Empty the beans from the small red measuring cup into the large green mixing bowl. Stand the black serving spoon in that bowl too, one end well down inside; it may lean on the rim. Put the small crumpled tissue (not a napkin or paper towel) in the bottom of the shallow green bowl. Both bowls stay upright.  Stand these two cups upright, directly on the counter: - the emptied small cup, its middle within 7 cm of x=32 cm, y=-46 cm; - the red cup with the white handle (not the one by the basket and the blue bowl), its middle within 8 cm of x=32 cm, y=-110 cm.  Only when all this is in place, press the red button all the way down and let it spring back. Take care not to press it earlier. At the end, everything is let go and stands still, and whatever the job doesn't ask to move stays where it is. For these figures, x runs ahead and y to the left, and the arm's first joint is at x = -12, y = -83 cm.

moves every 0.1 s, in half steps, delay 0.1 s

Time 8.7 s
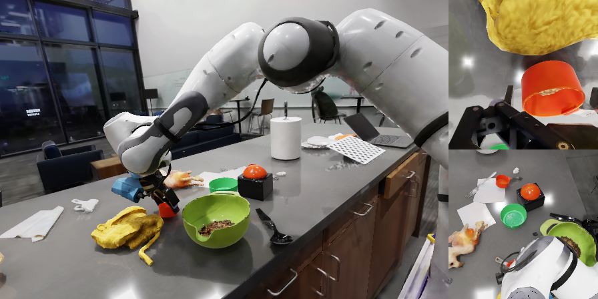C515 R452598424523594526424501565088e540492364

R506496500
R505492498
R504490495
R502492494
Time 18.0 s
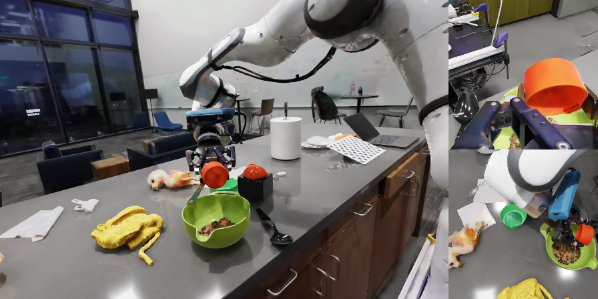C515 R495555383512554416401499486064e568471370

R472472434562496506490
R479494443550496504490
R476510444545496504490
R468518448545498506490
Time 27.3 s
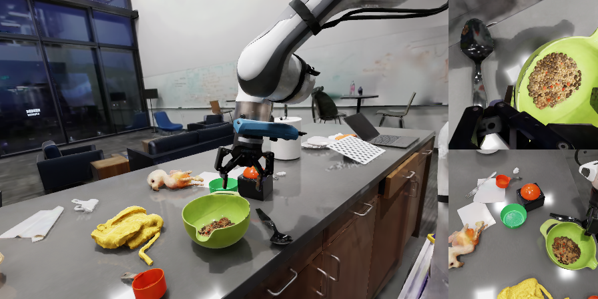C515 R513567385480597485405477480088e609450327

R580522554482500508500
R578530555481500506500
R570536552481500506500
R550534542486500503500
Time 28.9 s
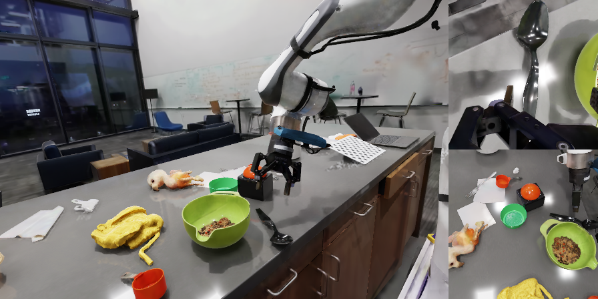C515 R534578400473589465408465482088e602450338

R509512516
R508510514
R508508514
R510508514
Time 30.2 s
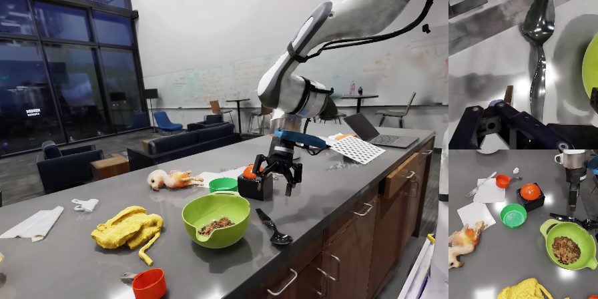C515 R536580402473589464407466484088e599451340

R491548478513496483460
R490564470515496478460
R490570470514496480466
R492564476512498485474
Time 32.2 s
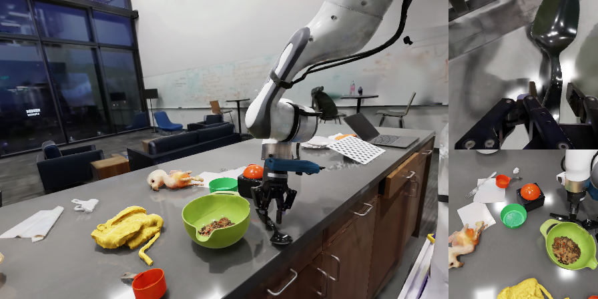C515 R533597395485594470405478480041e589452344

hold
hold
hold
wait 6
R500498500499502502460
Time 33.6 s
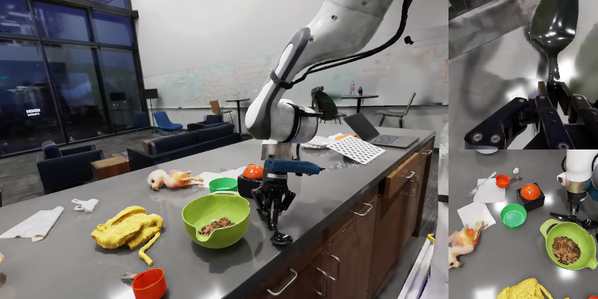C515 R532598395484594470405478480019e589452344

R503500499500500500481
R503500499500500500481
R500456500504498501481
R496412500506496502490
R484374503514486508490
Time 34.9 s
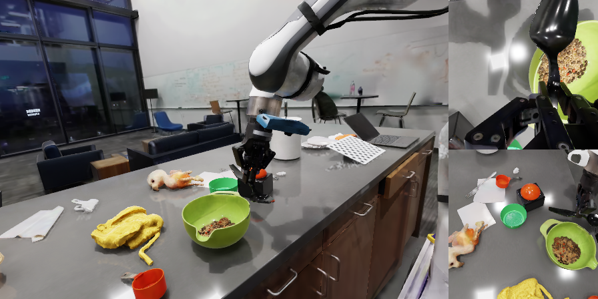C515 R516564396473596490416472453019e611450328

R409496521526476505490
R400508522526474505490
R394518526526474505490
R392526526524474505490
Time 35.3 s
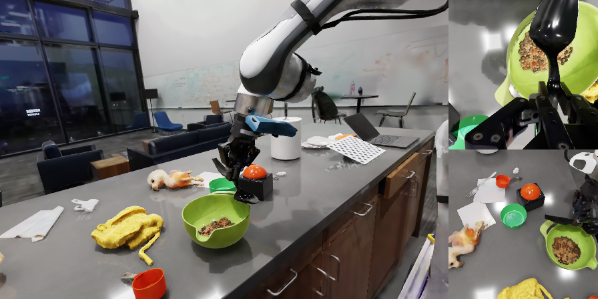C515 R504561396468595499423473442019e608450329

R395546524524474505490
R398558521524476505490
R405566520521478506490
R428556516514482503490
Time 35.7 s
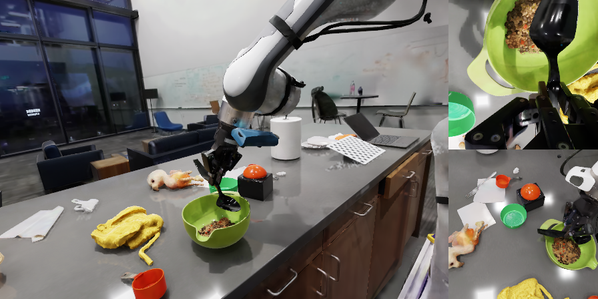C515 R492565398463593507431478431019e599450333

R453556510509488499490
R471552508505492498490
R482548504503494499490
R483546500503494499490
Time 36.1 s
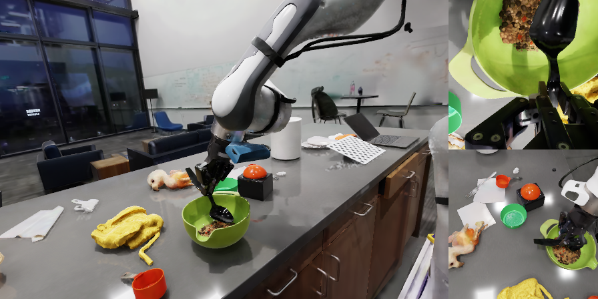C515 R487572398462592510434480427019e591451336

R485542499
R488540498
R489536496
R491534496
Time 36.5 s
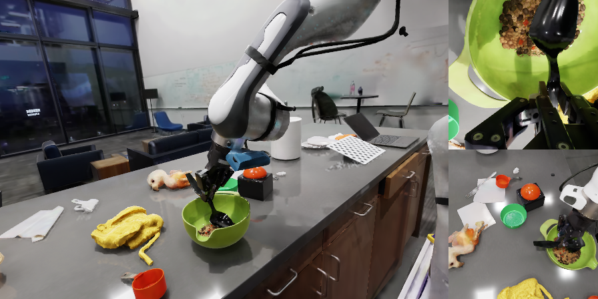C515 R487576398462592509435480427019e588451337

R491534496
R491534496
R491528496
R488522498
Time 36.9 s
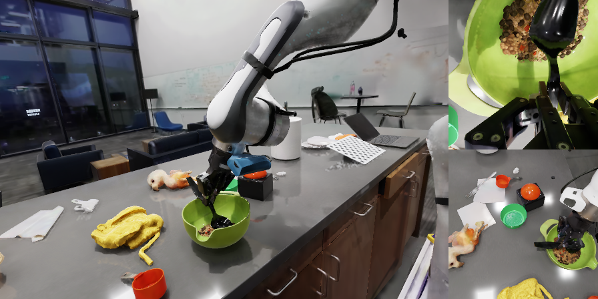C515 R488579397462592509435480427019e586452338

R487518500
R487514500
R487514500
R487514500
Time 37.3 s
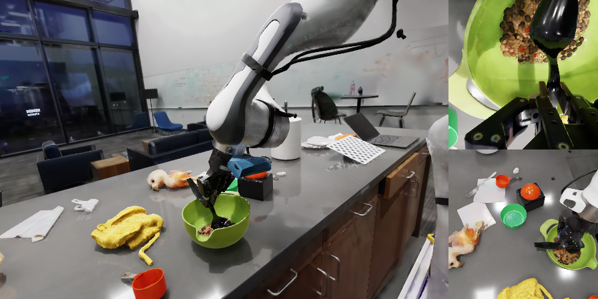C515 R488580397462592509435480427019e585452338

R487514500
R489510502
R490504505
R492500505
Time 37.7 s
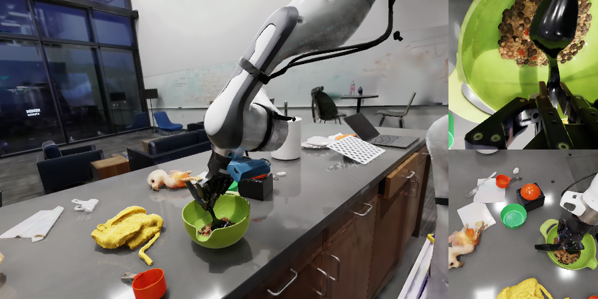C515 R487582397462592510436482425019e583452338

R496496505
hold
hold
hold
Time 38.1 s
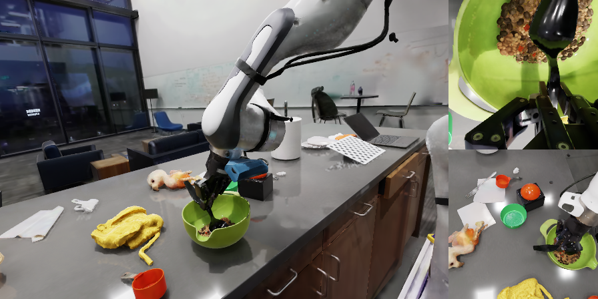C515 R486582397462592510436482425019e582453338

hold
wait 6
R503498499500500500522
R503498499500500500522
R503498499500500500522
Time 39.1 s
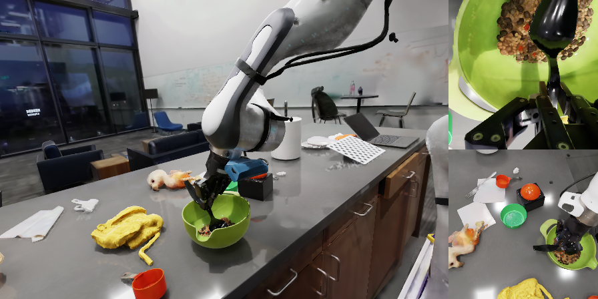C515 R486582397462592510436482425023e582453338

R503498499500500500514
R503498499500500500506
R503498499
R503498497
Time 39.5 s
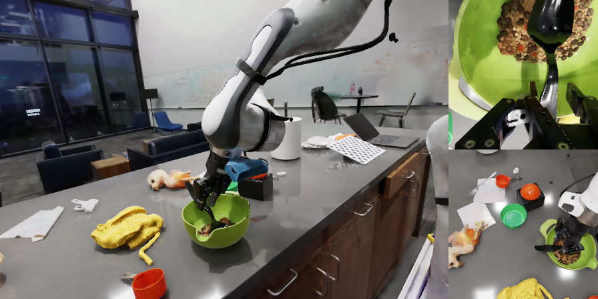C515 R486582397462592510436482425041e582453338

R503498497
R503500497
R503500497
R503502499
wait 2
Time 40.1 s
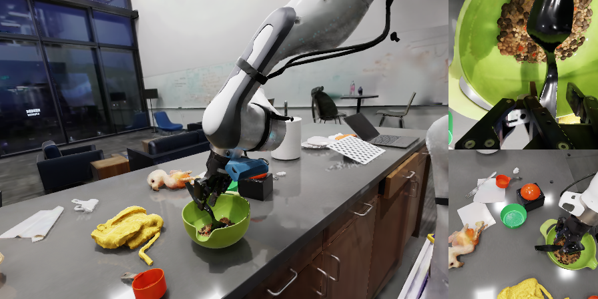C515 R486581397462592510436482425041e583453338

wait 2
R511452500500500500525
R523406500500502500525
R548384531496512499522
R574382560493522497513
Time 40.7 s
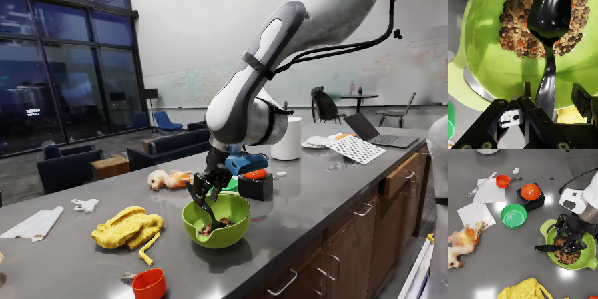C515 R487576398463592510436482425057e587452337

R583412576491524495500
R577442578492524493500
R561464576492524493500
R536482558494518493500
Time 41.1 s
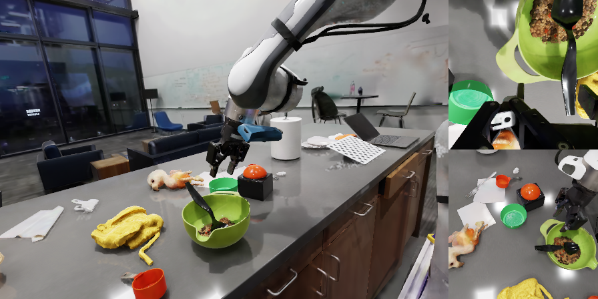C515 R499562409465593511428481434066e601450333

R532490561495518492500
R534492568495520492500
R541492579495522492500
R531494571497518492500
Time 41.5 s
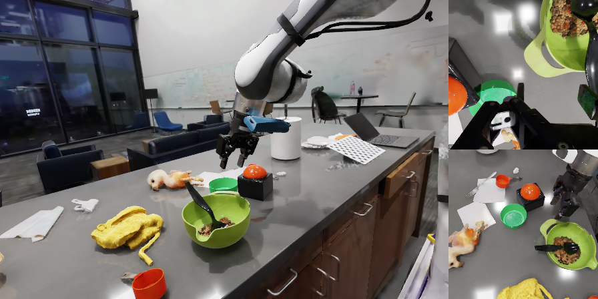C515 R507560417469594511421481441066e602450333

R534500575497518492500
R534506579495518492500
R540508588493520489500
R531508578495518490500
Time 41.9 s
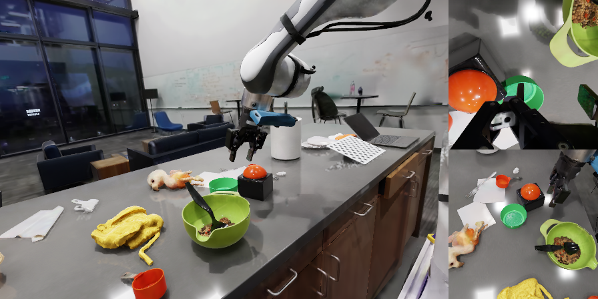C515 R515558426471595511416481449066e602450334

R531508582495518490500
R533510583495520490500
R538510591493520489500
R530510580495518490500
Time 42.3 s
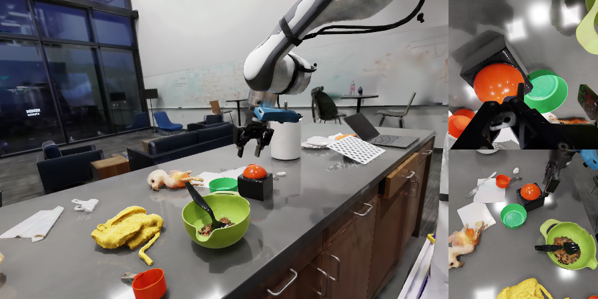C515 R522558435475596511411482457066e600450337

R533510583495518490500
R534510585495518490500
R540510592493520489500
R531510582495518490500
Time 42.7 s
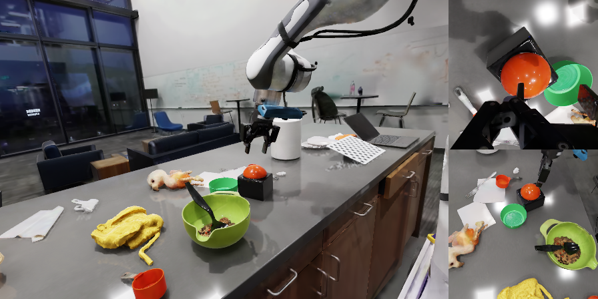C515 R530558445479597510408483466066e597451341

R530510584495518490500
R531510587495518490500
R538510593493520489500
R529510582495518492500
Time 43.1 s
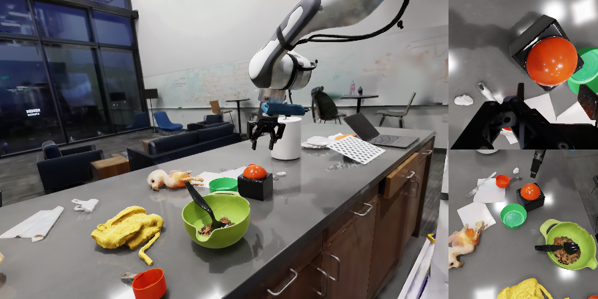C515 R537558454483598510404486474066e594452345

R530514584493518491500
R530518586493520491500
R535520594493522491500
R522520583494520493500
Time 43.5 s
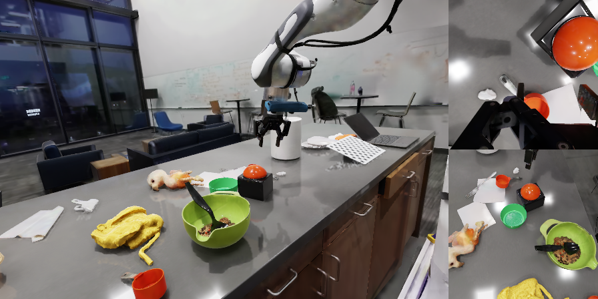C515 R546558464488599508402489483066e590454351

R522530583493520495500
R522540583493522495500
R526548589492524493500
R518544577494520493500
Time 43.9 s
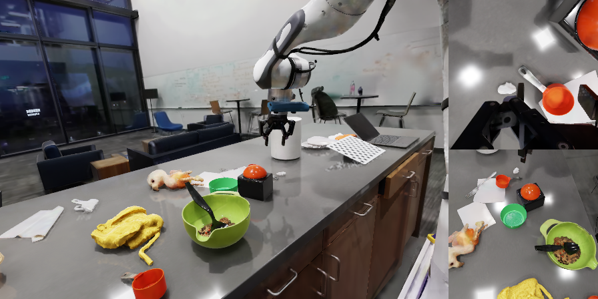C515 R553561473491599507401492493066e586457358

R516554577494520493500
R514562576493520495500
R516570577491522495500
R512562571493518495500
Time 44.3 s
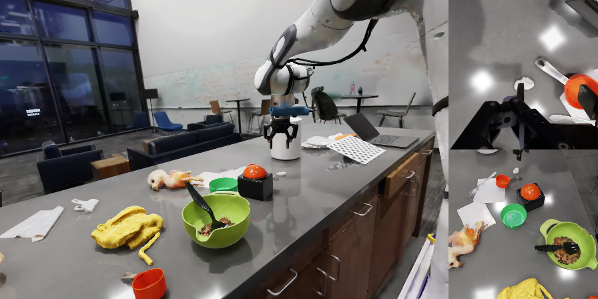C515 R559567481495600505400495503066e582462366

R508562565494516493500
R500558556495514496500
R496554550495514496500
R494548545496512499500
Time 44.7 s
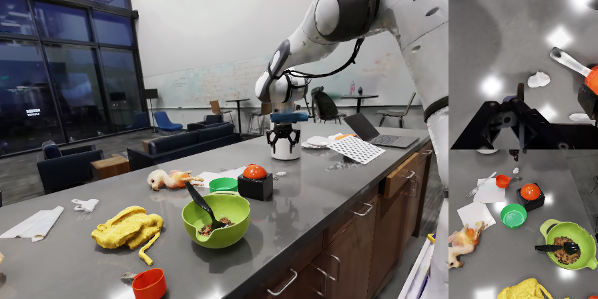C515 R564574487498600502401498511066e579468373

R492542540496510499500
R489538534498508499500
R488534532498508499500
R487532529498506499500
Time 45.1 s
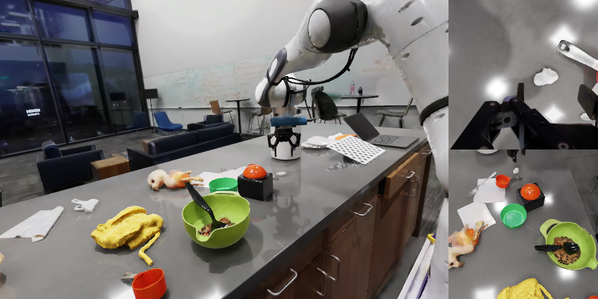C515 R565578490499600501401499515066e577471377

R487532529498506499500
R488532527498506499500
R486528527497506501500
R483524522
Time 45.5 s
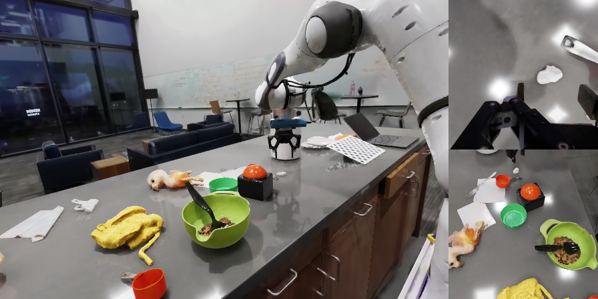C515 R567580492501600501401500517066e577473379

R481520521
R480518518
R479518516
R479518516
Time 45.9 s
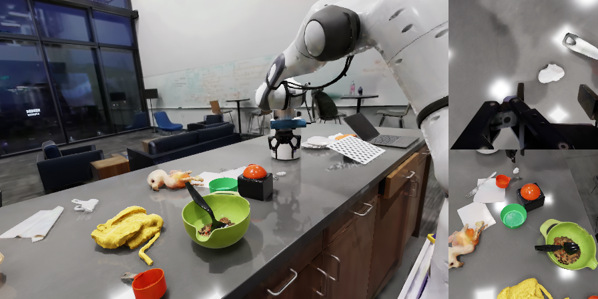C515 R567581493500600500402500518066e576475380

R482516513
R488512510
R493506506
R495500502
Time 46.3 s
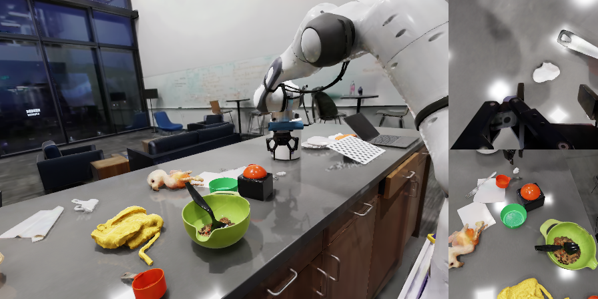C515 R565583495500600500402500519066e575477382

hold
R499496497
R501496496
R502498494
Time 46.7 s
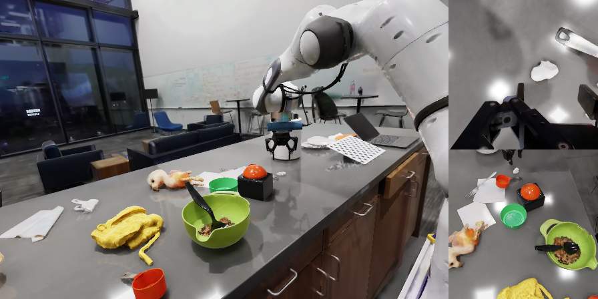C515 R564584495500600500402500519066e575478383

R502498494
R502498494
R502498494
R502498494
R502498494
R502524494
R500546494
R500560496
R499554504
R500552511
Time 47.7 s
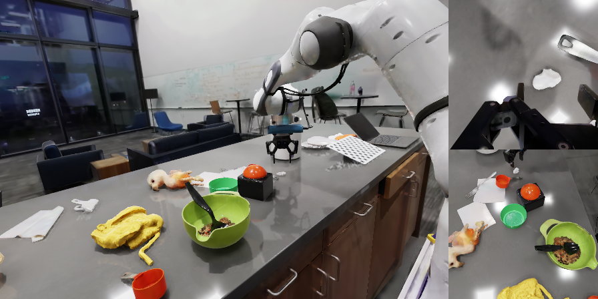C515 R565588493500600498402500520066e574478383

R500548513506498500500
R499544515506498500500
R499542515506496500500
R499538515504496500500
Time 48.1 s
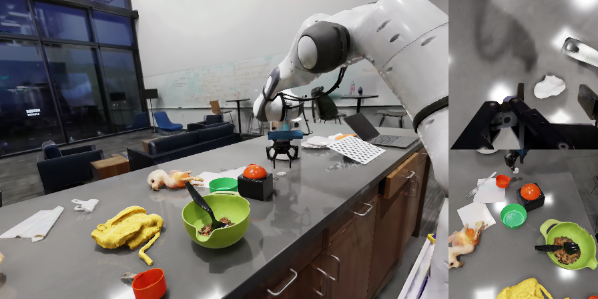C515 R564593493500600498402500520066e574480384

R499534515504496500500
R501532515504496500500
R501532515506496500500
R500530517506496500500
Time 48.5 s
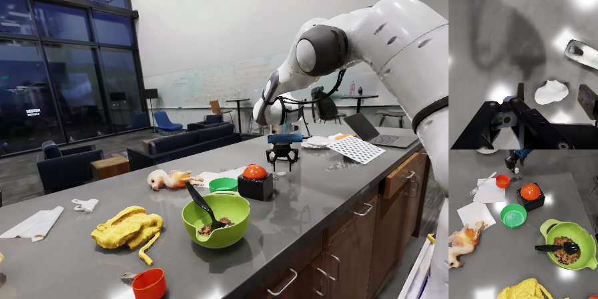C515 R564597492500600497402501520066e573481385

R501526515506496500500
R499520515506496500500
R499516515504496500500
R500512513504496501500
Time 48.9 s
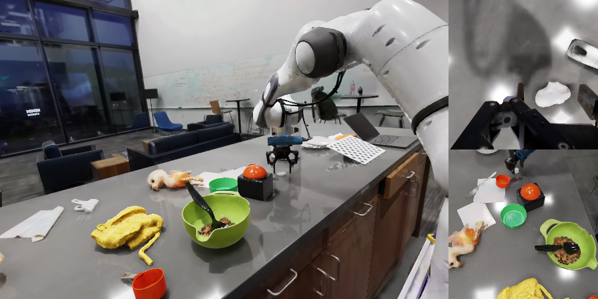C515 R564598493500600498402501521066e573482386

R500512513504496501500
R500512513504496501500
R500512513504496500500
R500510511
R500506506
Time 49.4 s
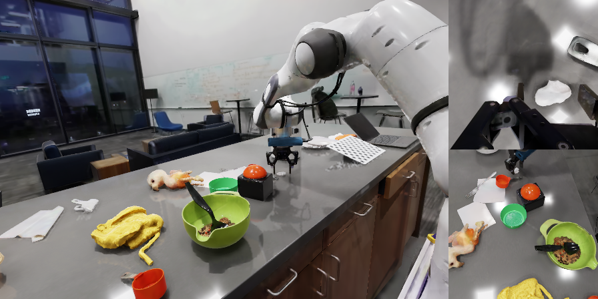C515 R565600494500600499402500520066e573482386

R499502504
R499498504
R499496502
R499496502
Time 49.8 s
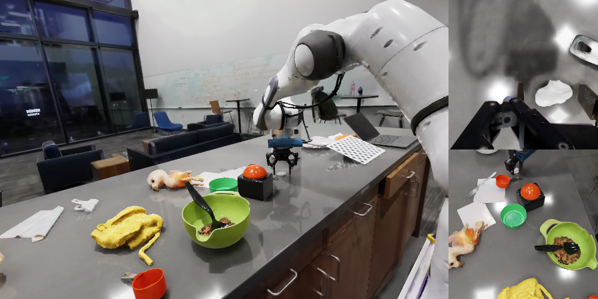C515 R564600494500600500402500519066e573483386

R499496502
hold
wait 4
R501500498500500500460
R501500498500500500460
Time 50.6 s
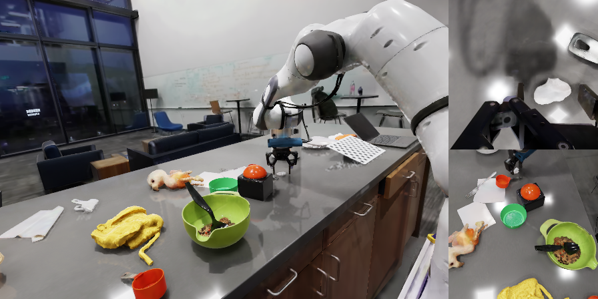C515 R564600495500600500402500519064e573483386

R501500498500500500460
R501500498500500500460
R501500498500500500460
R501500498500500500465
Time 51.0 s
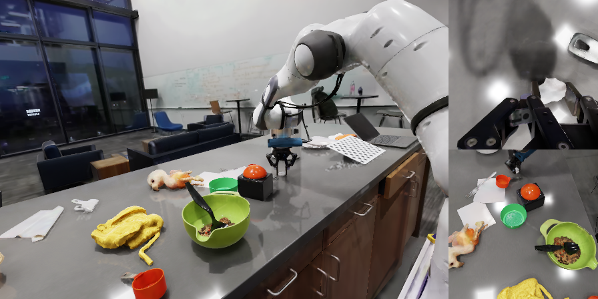C515 R564600495500600500402500519035e573483386

R501500498500500500467
R501500498500500500467
R499454497498488499467
R494408498496476499490
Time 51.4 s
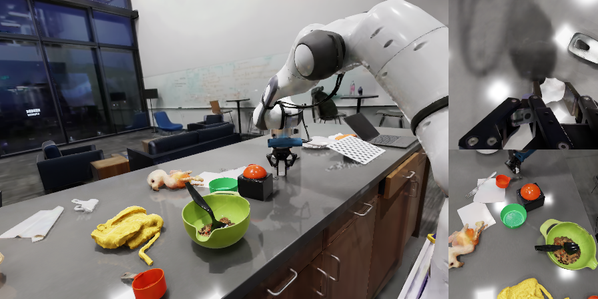C515 R564600495500600501402500518032e573483386

R485380494494462498490
R478368490493454495490
R467382481492448493490
R457404473492446493490
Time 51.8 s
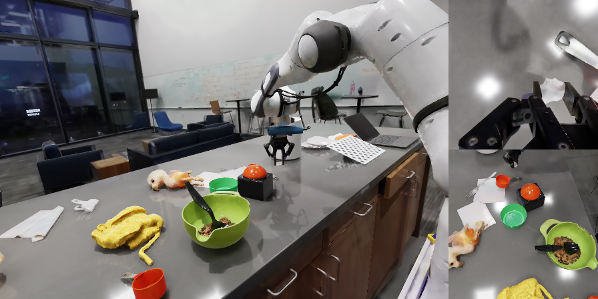C515 R561586495499600499400499501032e574479384

R442430466493446491490
R434446460493446489490
R453466467495460490490
R450476462495464490490
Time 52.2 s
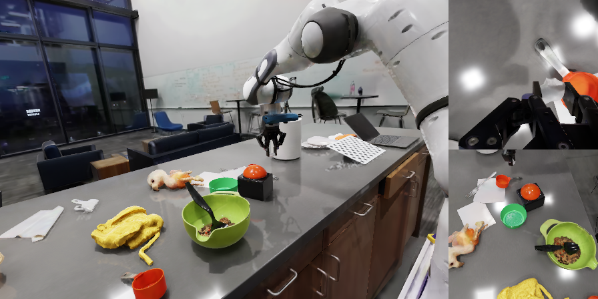C515 R551575492501600497403500475032e574476381

R447480459495462490490
R453482461495466490490
R443482457495464490490
R439482453495462490490
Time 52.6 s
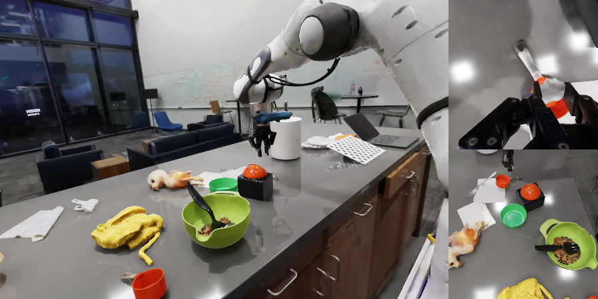C515 R542574487503600495409500458032e572475379

R442484457495464490490
R438484455497462490490
R436484454497462490490
R443484457497464490490
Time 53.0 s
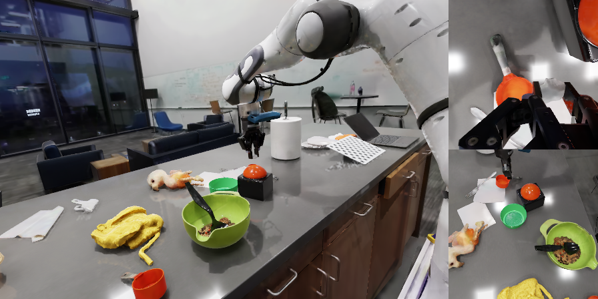C515 R530573481505600494419500442032e569475377

R440484456497464490490
R438484455497462490490
R445484460497464490490
R441488458497462490490
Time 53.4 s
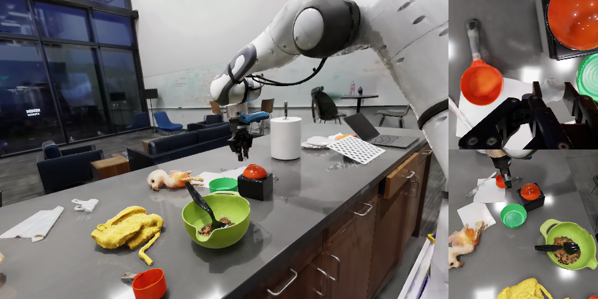C515 R519573474507599493430500428032e566475375

R440494456498460489490
R446498462498464489490
R447512459500464489490
R450526458500462489490
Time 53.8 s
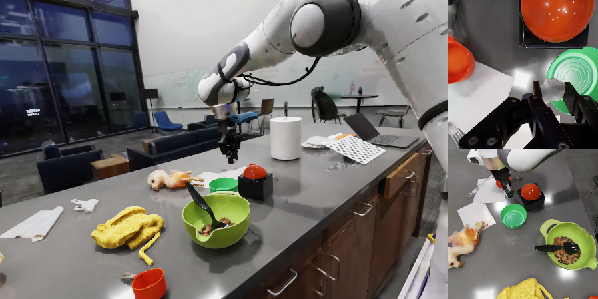C515 R508572467509599492445499416032e564475373

R455534460500464489490
R466552459500468489490
R479568460502472490490
R487576465503476493490
